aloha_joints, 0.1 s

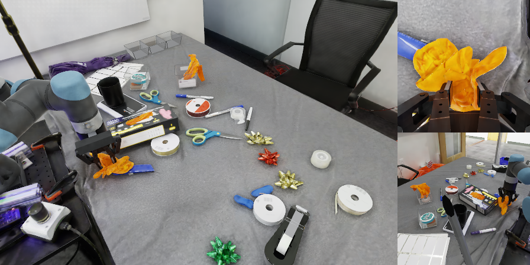R joints -227 -86 151 -155 -90 50, 300 -122 36, 0 0 -100, -99 12 0, 29. Camera 269 -722 614, 40 62 -68, 81 -58 -5
[-3.960, -1.496, 2.638, -2.710, -1.567, 0.873, 0.34]

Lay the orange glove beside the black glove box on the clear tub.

[-3.958, -1.504, 2.635, -2.700, -1.568, 0.873, 0.24]
